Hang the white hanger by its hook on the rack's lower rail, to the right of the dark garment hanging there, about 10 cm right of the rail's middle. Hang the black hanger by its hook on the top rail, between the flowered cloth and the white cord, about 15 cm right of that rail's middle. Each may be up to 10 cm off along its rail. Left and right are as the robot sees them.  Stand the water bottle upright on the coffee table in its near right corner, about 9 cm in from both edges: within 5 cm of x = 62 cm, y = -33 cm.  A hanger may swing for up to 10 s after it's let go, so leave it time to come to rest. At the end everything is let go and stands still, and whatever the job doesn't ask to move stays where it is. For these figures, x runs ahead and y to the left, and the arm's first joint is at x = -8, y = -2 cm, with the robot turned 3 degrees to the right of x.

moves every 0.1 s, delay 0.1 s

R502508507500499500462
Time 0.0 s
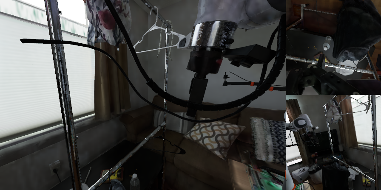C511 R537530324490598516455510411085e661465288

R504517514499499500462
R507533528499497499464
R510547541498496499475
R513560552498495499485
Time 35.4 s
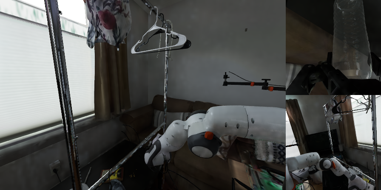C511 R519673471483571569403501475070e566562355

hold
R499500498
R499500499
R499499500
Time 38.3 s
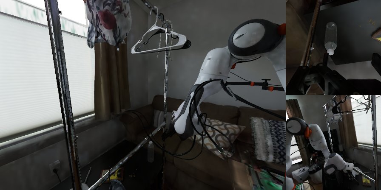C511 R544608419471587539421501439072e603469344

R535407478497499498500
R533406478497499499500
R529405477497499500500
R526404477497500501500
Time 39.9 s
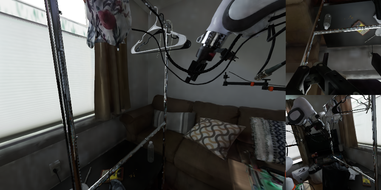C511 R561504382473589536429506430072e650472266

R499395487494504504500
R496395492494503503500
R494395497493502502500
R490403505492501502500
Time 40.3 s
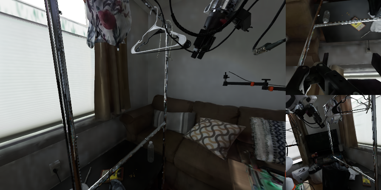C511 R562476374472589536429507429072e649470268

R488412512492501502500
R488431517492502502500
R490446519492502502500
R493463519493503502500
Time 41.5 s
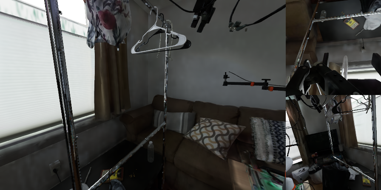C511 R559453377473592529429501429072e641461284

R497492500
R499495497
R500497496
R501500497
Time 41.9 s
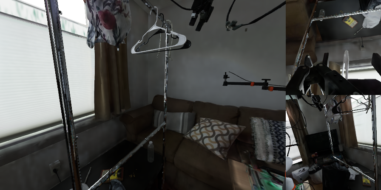C511 R558450377472591529429500429072e640460287

R501502498
R501502498
R501502498
R501502498
R501503498
R501503499
R501503499
R501503500
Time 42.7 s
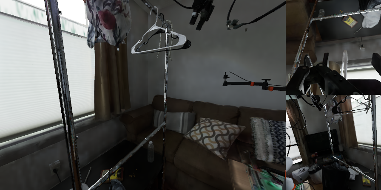C511 R559450376471591529429500429072e640460286

hold
hold
hold
R499499502
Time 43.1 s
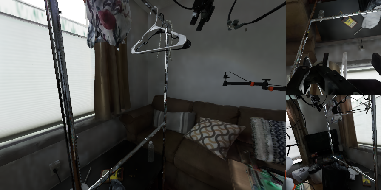C511 R559451376472592528429500429072e640460286

R499499502
R499499502
R493506508499500498462
R487514513496499495462
R479523521493499492465
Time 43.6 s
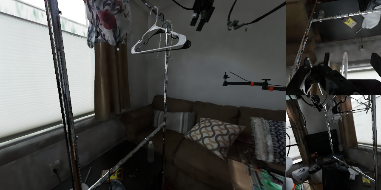C511 R558452377472592528429500429059e639459287

R474530527490499489475
R475527527490500489485
R479521524492500489495
R488508516495501492500
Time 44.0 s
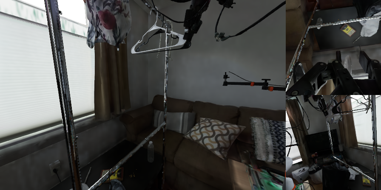C511 R551463383479596518430498428034e635457294

R494499508497501494500
R499493502499501496500
R502491500500502496500
R502492500500502496500
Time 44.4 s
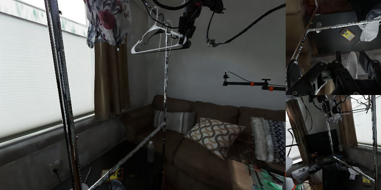C511 R550464385481597516431498428034e631456299

R501494500500502496500
R499496502
R498498503
R499499503
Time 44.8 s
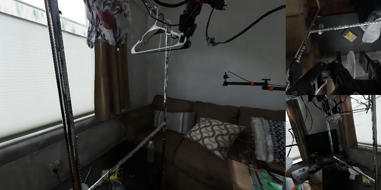C511 R550462385484597516430500429034e630456300

hold
hold
hold
R501500498
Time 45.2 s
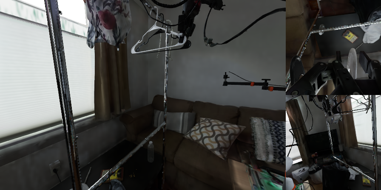C511 R550462386485598516430500429034e630456302

R501500498
R501501498
R501501498
R501501498
R501501498
R501501498
R501501498
R501501499
R501502499
R500502499
R500502500
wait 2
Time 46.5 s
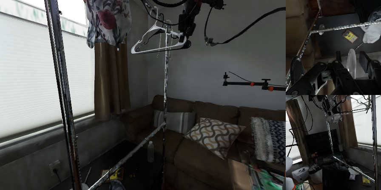C511 R550462385485598516430501429034e630456301

R500501500500500501466
R500500500501500501466
R500499500501500501469
R499499501501500501479
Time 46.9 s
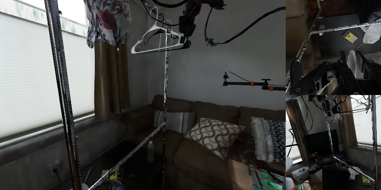C511 R550463385485598516430501429011e630456301

R498499502501500501489
R498499503500500501494
R498495502500500501494
R498491502500499501494
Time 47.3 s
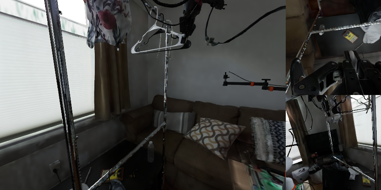C511 R550462385485597516430501429006e630456301

R498479502
R498468502
R499464502
R499465502
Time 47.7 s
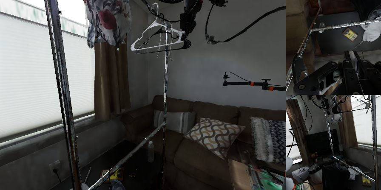C511 R550457384483597518430501429006e629456302

R498476504
R498485505
R498492505498501498494
R498495504498501498494
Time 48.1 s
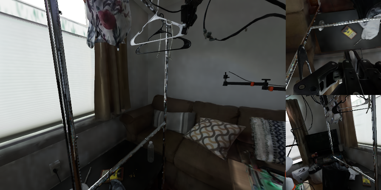C511 R550452385482597518430500428006e627456305

R499496503
R500496502
R499496502
R498495501
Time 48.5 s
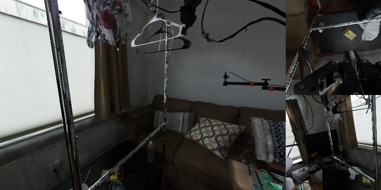C511 R550452386484597516430500429006e626456307

R499495500
R500496499
R500498499
hold
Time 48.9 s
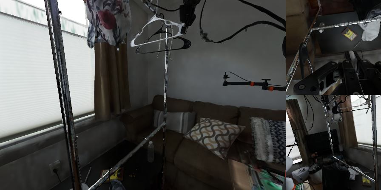C511 R550451386484597516430500429006e625456309

hold
hold
hold
hold
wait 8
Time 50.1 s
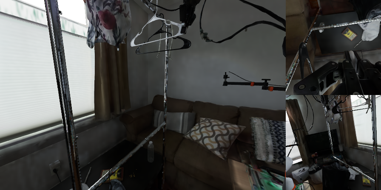C511 R550451386484597516430500429006e625456308

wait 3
R509497492
R517495484
R528492473
R538490464
R544495459499499499494
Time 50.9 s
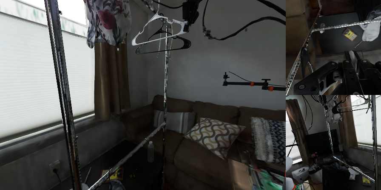C511 R555449381485597517429501430006e628456304

R546502458
R545528463495497497494
R544551468493496496494
R543572472490496494494
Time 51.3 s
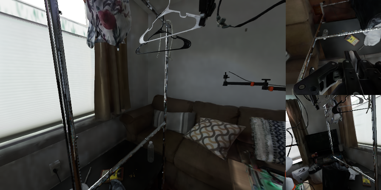C511 R568451370488598516428503431006e636458293

R542584474490496493494
R539590477490495494494
R538593479491495494494
R536594481492495494494
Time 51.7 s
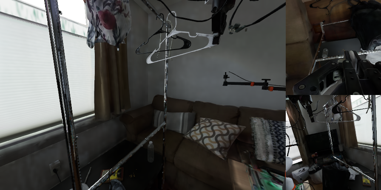C511 R580476363498600503428501430006e644462281

R534594484493496493494
R531594486493496493494
R528593488493496493494e523518479
R526592491492496493494e519514486
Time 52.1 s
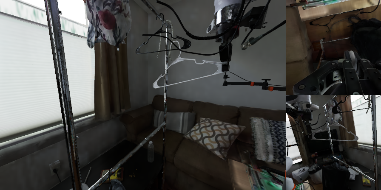C511 R589504359508599493429501430006e650467273

R524591492492495493494
R520590495492495493494
R518590496492495494494
R512589499494495495494
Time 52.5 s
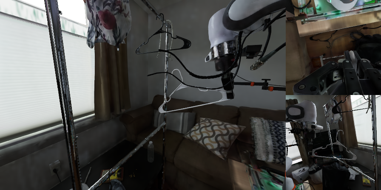C511 R596533357518597484430502429006e652469272

R508589502494495496494
R501589506496495498494
R495588509497495499494
R488587513499495500494
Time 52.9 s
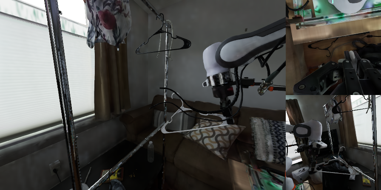C511 R598561357522595480431501427006e649466277

R483586516500494501494
R477584519501494503494
R472582521502494504494
R467579523503494506494
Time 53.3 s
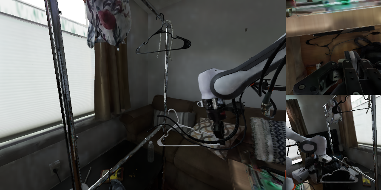C511 R594588361520597485435502424006e640459291

R464577523503494507494
R463575523504495508494
R462574522504495508494
R463572520505495509494
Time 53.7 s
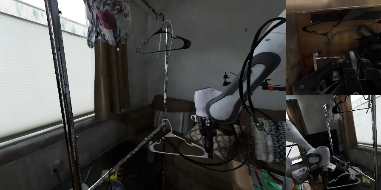C511 R585610366513599492439502421006e624457313

R463570519506496510494
R464563516507497512494
R464556513508498513494
R468546510509499514494
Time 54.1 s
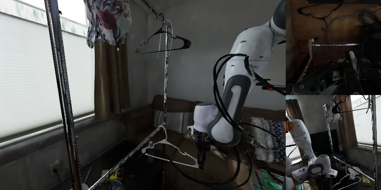C511 R577628369500600501443501418006e609462334

R472539509509499515494
R469533513509500514494
R465530519508500512494
R460526527505501507494
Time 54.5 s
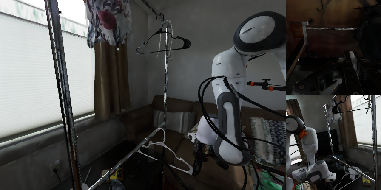C511 R568637369485598510445500417006e597472347

R455522535503501504494
R455518539502502502494
R458515538
R467515531
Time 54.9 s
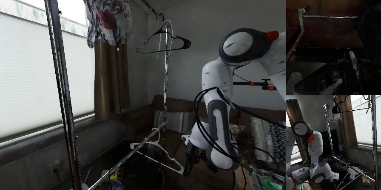C511 R557641376481597512446500416006e591479352

R474516525
R483520518
R489525514
R493528511
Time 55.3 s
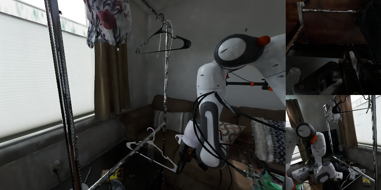C511 R551644379480597512446500416006e588483354

R495530511
R496530511
R496529512
R497523513
